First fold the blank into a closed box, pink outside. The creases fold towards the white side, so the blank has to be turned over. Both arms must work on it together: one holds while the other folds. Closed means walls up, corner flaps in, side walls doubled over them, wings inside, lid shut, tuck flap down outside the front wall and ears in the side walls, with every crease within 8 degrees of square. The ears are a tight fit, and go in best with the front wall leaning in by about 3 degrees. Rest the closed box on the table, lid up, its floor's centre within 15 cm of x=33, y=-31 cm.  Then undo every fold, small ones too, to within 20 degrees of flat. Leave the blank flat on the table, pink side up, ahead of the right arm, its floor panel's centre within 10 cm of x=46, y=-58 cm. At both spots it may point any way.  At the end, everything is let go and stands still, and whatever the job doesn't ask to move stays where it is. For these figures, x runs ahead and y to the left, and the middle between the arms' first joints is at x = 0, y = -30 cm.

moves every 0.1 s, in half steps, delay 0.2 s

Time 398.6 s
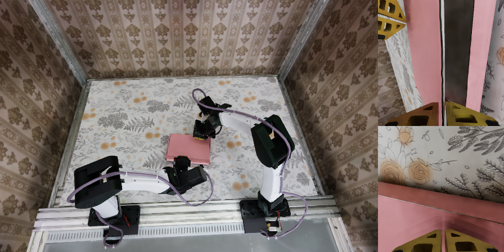C560 R509725362458591503590542491000 L494719336504563578490578438001

L498504483488502496500
L499508484491502496500
L496512485494502498500
L496518485497500498500
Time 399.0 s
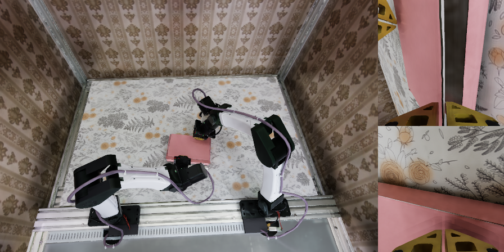C560 R509725362458591503590542491000 L494720336504567575490575434001

L498522486500500497500
L498524489502500497500
L498520489
L500516490506502499500
